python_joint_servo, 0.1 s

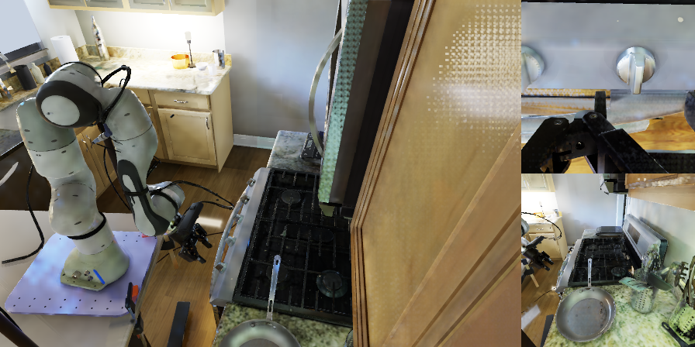R joints 23 4 -10 -166 -151 151 -5, 340 46 73, 61 -12 -79, -19 -98 0, 64. Camera 545 -633 1000, 0 78 -63, 100 1 0
arm.servo_j([0.402, 0.068, -0.169, -2.901, -2.636, 2.639, -0.090])
arm.gripper.move(0.064)

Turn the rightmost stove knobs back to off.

arm.servo_j([0.401, 0.064, -0.169, -2.903, -2.632, 2.639, -0.093])
arm.gripper.move(0.063)
